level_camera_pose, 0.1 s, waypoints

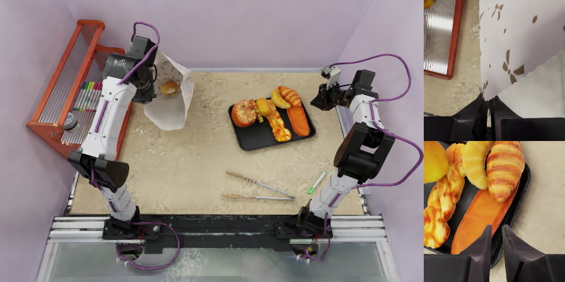R 411 833 624, -49 58 64, 82 6 57, 12. L -222 683 517, -20 85 49, 98 13 17, 4. Camera 977, 0 88 47, 100 0 0
R603708406451558564582506557012 L445671379480585549598513517004

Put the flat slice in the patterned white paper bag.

R594708401451558565581503558025 L445671379479585548597514518000
